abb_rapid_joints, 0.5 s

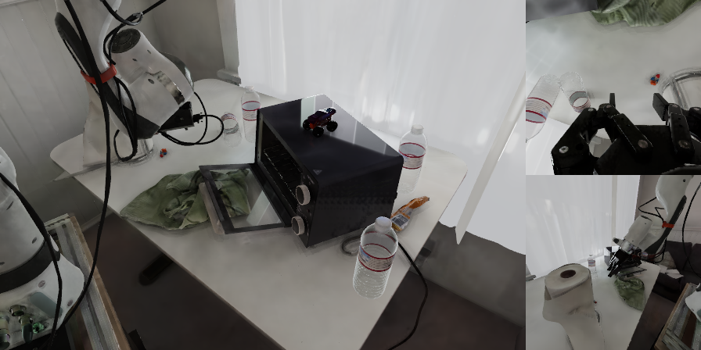R joints 22 13 -9 -145 -85 201 41, 416 271 153, 28 40 -87, -88 48 -6, 57. Camera 155 -573 634, 42 66 -62, 81 -58 -6
MoveAbsJ [21.6,12.8,-8.7,-145.0,-84.9,200.7,40.6], vmax, fine, tool0;
g_MoveTo 57.5;

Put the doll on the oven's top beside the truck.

MoveAbsJ [25.9,25.1,-5.4,-132.5,-95.8,202.4,50.7], vmax, fine, tool0;
g_MoveTo 58.3;
